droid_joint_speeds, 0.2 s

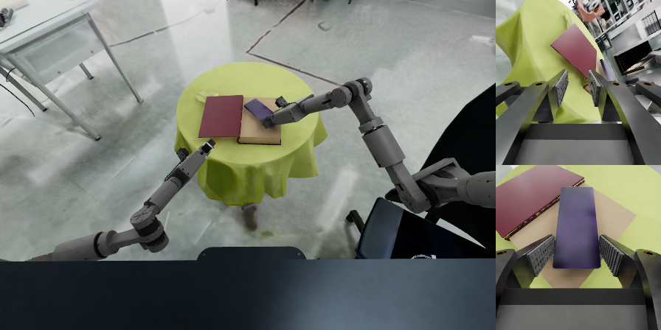R joints -65 95 83 -97 24 73 -9, 621 -75 70, 52 42 -74, 63 -78 0, 63. L joints 77 94 -33 -103 45 64 -125, 481 140 85, 87 -27 -42, 16 -66 74, 30. Torso joints 18. Base. Camera 63 0 656, 52 1 -85, 0 -100 -2

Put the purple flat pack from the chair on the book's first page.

[0.01, 0.00, 0.00, 0.01, -0.01, -0.01, 0.00, 0.74, 0.00, 0.00, 0.00, 0.00, 0.00, 0.00, 0.00, 0.60, 0.000, 0.000, 0.000, 0.00]
